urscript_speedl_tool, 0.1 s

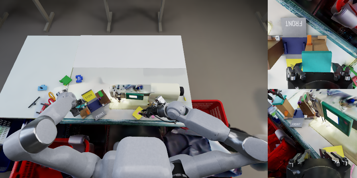R 28 963 285, -62 76 18, 61 33 72, 25. L -431 1016 351, -15 97 22, -82 0 -57, 78. Camera 1171, -2 90 44, 100 2 0

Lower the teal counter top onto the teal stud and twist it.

speedl(in_tool([0.000, 0.000, 0.000, 0.00, 0.00, 0.00]), a=5) # right
rq_move(181) # right
speedl(in_tool([0.000, 0.000, 0.000, 0.00, 0.00, 0.00]), a=5) # left
rq_move(148) # left
